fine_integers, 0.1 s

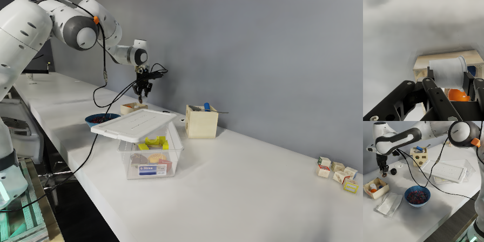R 705 233 129, 11 14 -98, -99 0 -11, 39. Camera 60 -749 367, 68 66 -32, 71 -71 6
70497,23330,12941,-21086,20846,271,3937

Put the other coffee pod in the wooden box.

71350,25971,12610,-21452,20849,172,0
